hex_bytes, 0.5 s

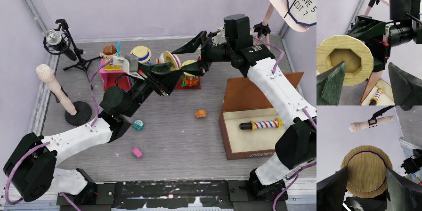R 41 618 508, -87 38 30, 25 88 -40, 56. L 21 603 465, 66 -35 66, 48 -48 -73, 63. Camera 957, -3 87 49, 100 4 0

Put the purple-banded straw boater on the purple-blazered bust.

7FA7E57F780C8027F3D218747A35F787670680C43D
